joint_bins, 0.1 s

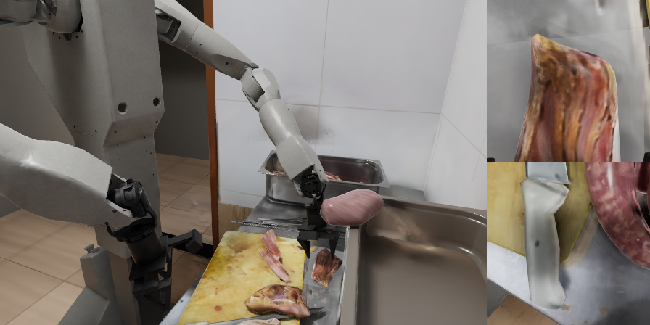R joints -55 -62 100 106 -75 -41 -14, 438 -237 184, 19 18 -97, 67 -74 -1, 89. L joints 51 34 -92 -61 13 21 30, 632 190 70, 25 -18 -95, -97 -12 -23, 68. Torso joints -37. Base. Head 7 63. Camera 834 -573 640, -49 80 -34, 85 53 0

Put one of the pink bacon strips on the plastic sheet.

128 128 128 128 128 128 128 252 127 134 130 120 130 132 127 188 128 128 128 128 128 128
